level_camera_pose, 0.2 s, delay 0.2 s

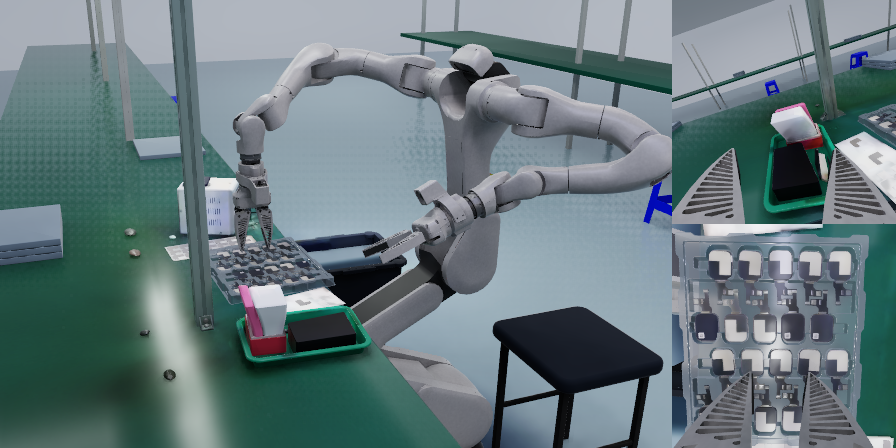R -228 744 1870, 0 100 -1, -92 0 -40, 67. L 88 614 1480, -88 34 -33, -24 29 93, 119. Camera 811, 0 34 94, 100 0 0
R443686718500600499408500460067 L522653620412534467476529593119

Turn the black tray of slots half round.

R443688718500600500408500460066
